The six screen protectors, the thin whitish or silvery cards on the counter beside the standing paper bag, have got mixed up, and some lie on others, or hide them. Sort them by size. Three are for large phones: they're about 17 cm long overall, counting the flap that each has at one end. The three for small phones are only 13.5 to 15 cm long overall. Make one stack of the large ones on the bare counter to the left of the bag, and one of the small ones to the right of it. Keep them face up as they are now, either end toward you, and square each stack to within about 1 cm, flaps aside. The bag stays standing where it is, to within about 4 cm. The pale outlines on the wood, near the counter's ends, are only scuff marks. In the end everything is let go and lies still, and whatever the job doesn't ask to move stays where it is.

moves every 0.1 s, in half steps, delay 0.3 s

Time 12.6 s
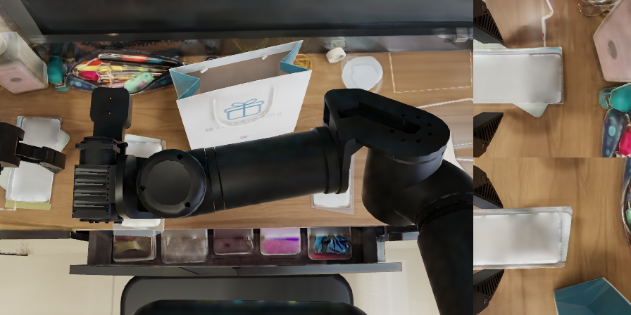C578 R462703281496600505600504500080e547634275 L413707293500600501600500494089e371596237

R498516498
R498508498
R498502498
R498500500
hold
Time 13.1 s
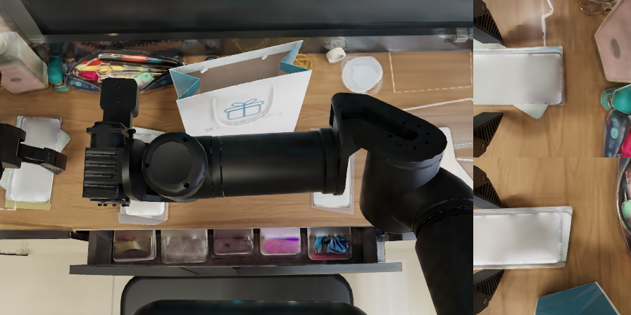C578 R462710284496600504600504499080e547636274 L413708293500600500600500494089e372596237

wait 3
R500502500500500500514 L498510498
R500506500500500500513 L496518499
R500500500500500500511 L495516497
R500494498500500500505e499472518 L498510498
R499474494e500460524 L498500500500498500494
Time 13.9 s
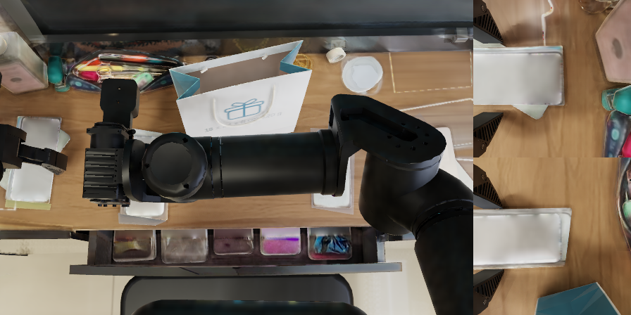C578 R462710284496600504600504499085e547636274 L413710293500600500600500494089e372596238

R501454496 L498494500500498500494
R500452462506498499484 L498492500500500500482
R501456429508500501484 L500492500500500500485
R517474418508498501486e507494505 L502494500500500500489
R532486422506496501494 L502498498500500500494
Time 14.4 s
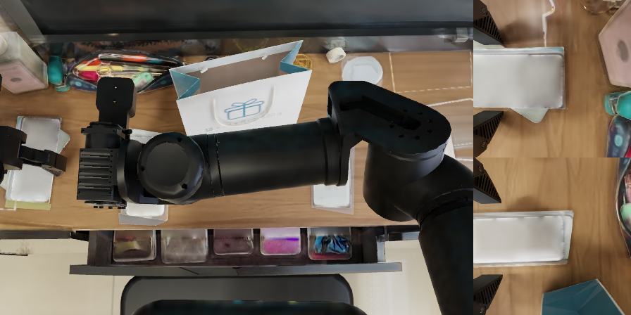C578 R462704282497600504600503498091e548631276 L412711293500600500600500495084e372597238

R578494457506496499500 L502494498500500500494
R612498480e593474521 L502488500500500500494
R637500506504498497500e623464519 L502474500500502500504
R642500515 L502462502
R645500521502498498500 L503472506
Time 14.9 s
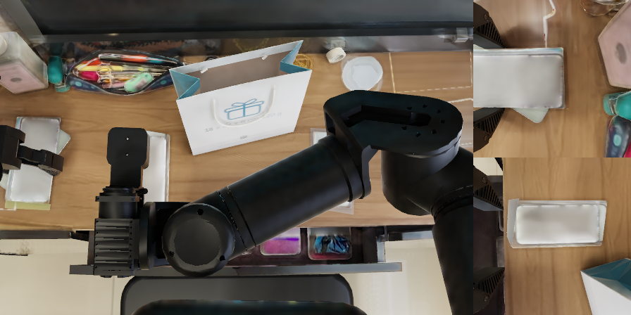C578 R472699267496599510600504500077e555630278 L412710292500600500600500495077e371596237

R645500519 L501488506
R645500521500500498500e644438462
R645500519499498496500e641432447
R648498523
R645500521
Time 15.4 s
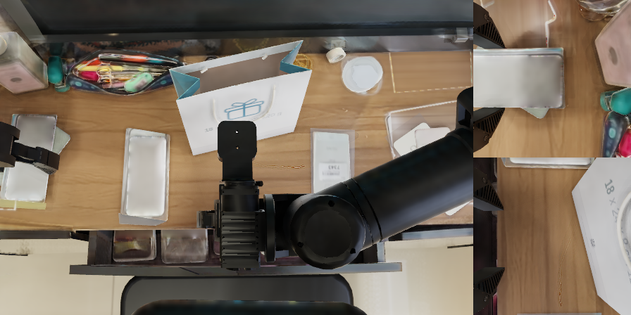C578 R506699270496599511600503502077e589620275 L412705292500600500600500495077e371596235

R646500527500502498500
R643500529498500498500
R643502542495502497500
R642504548493502497500
R635506555494502499500e533488428
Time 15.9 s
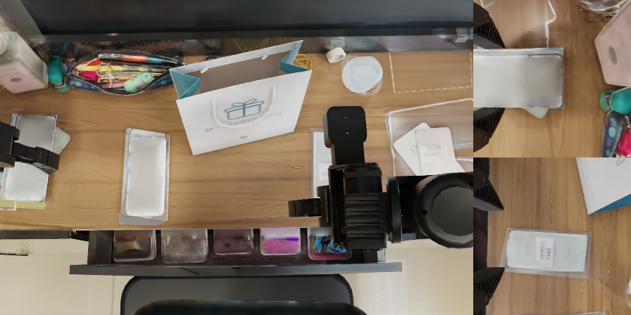C578 R541699275497599510600502506077e620606255 L412705292500600500600500494077e371596235

R631506558494504499500e520496450
R616512550494504499500
R602516544493502497500
R576522532
R553526528498502498500
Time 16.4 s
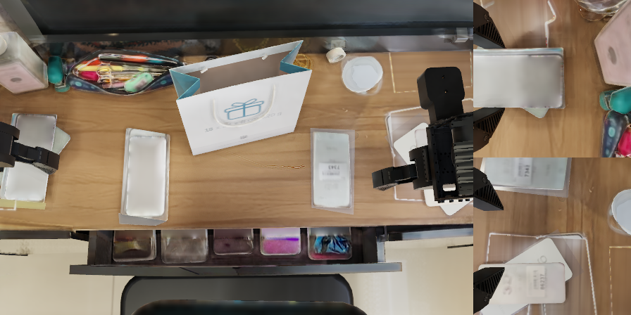C578 R574701286499600503600501507077e630601237 L412705292500600500600500494077e371596235

R524526510
R511524502
R499514496
R500506498
hold
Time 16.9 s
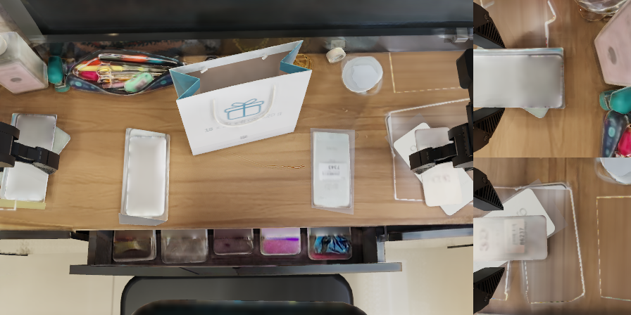C578 R589707293500600501600500507077e630601238 L412705292500600500600500494077e371596235

hold
R500510498 L516500499
R500518498500498502500 L530498497
R502516498 L569496491500498498500
R502508498 L599494486500496498500
R500502498498500500493 L626494477498498500500
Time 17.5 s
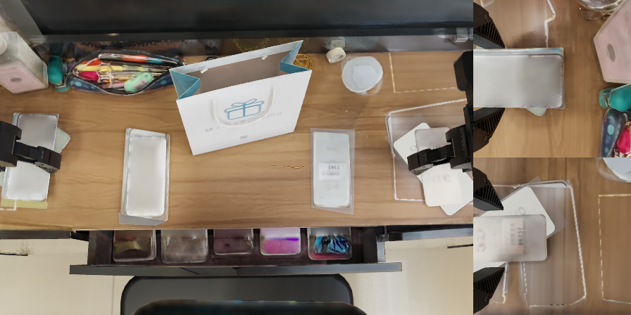C578 R589709293500600501600500507077e630601239 L414704293500600500600500494077e371596237

R500498498498500498493 L638494476498498500500
R500496498500500500481 L636498474500498498500
R500496498500500500483 L624502476
R502498498500500500488 L600514478498500500500
R501502496498500500494 L580522483
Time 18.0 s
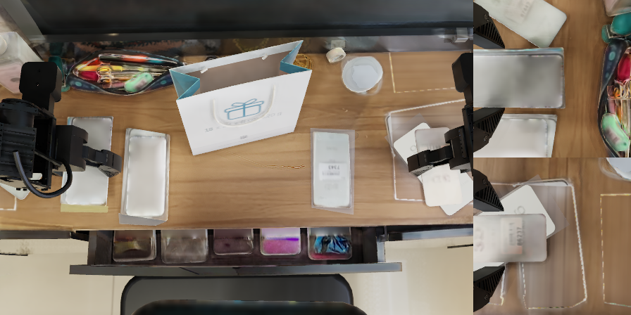C578 R589710293500600500600500508072e630602239 L441702290500600501600500499077e378592249

R501498496498500500495 L544532487
R501492496500500500495 L521536491
R501478496500500500505 L506526497
R500464498 L500516500
R499472504 L498508502
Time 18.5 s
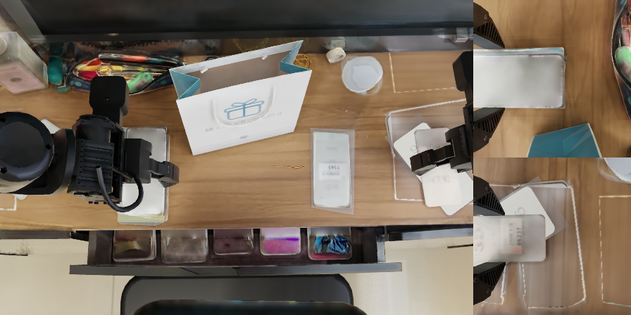C578 R589709293499600500600501508063e630601239 L461707286500600501600500499077e389593264

R499488504 L498506500
L500504498
hold
hold
hold
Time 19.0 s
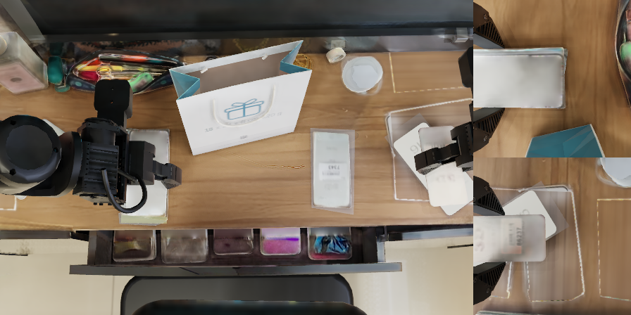C578 R589704293499600500600501508063e630600238 L462709286500600500600500499077e390595266

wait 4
R488500500 L500502500500498500514
R476498500 L500502500500498500513
R443498499500502500500 L500498500500500500511
R420498497500504500500 L500494500
R408498493 L494476501
R408500493498502500500 L488462500500502500500
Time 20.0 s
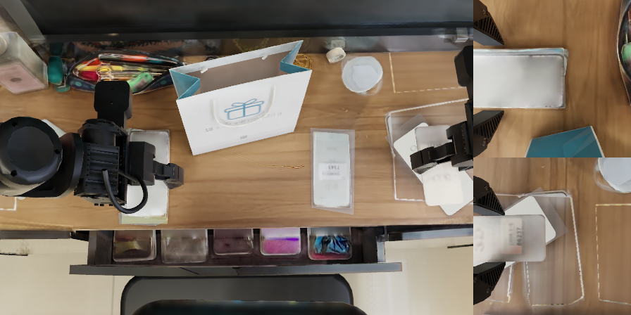C578 R585704293500600501600500507063e630600239 L462710286500600500600500500086e390595265

R406500493 L451460508500516500486
R404500493498502500500 L417466512500528500486
R404500493498504500500e465534546 L380482522502532500488
R404502495e461540547 L366492522502536500495
R414516492498502502500 L361496519500536502500
